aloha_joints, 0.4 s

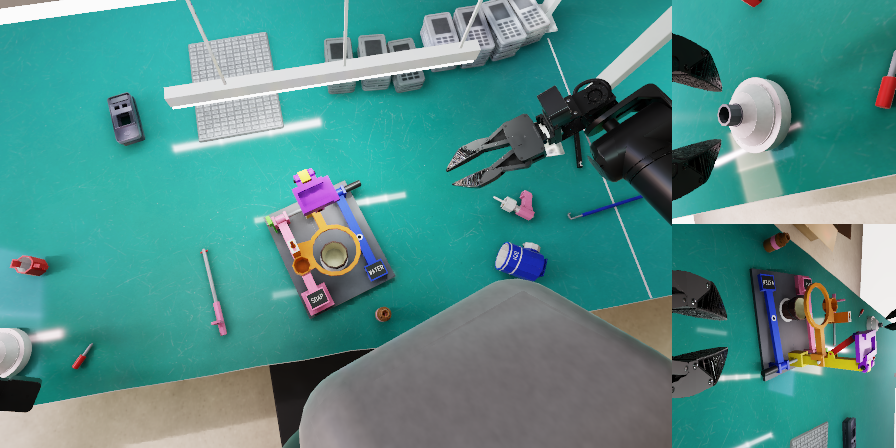R joints -35 -59 45 -75 -32 -14 81, 414 -246 151, -9 82 -56, 99 11 0, 27. L joints 42 55 44 -89 -70 -34 -52, 262 733 91, 23 45 -86, -90 44 0, 49. Camera 168 51 861, 27 -6 -96, -21 -98 0
[0.730, 0.962, 0.769, -1.558, -1.225, -0.599, -0.910, 0.53, -0.606, -1.025, 0.780, -1.303, -0.554, -0.238, 1.406, 0.30]

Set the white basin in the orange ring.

[0.678, 0.994, 0.675, -1.474, -1.255, -0.566, -0.844, 0.54, -0.606, -1.025, 0.780, -1.303, -0.554, -0.238, 1.406, 0.29]
